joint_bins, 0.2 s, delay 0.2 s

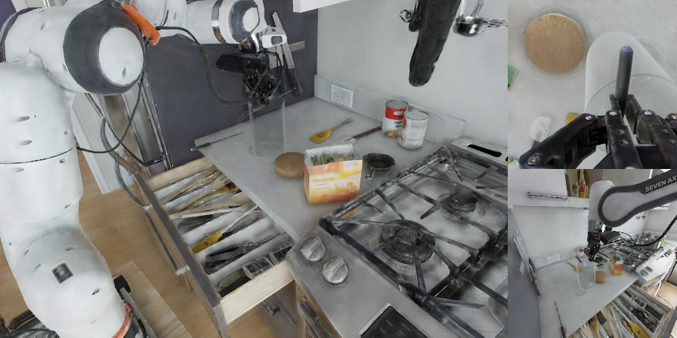R joints 5 13 15 -94 -4 117 11, 648 206 217, 19 3 -98, -16 99 0, 11. Camera 48 -482 591, 50 66 -56, 75 -66 -10

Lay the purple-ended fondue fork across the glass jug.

128 127 128 127 128 128 128 80
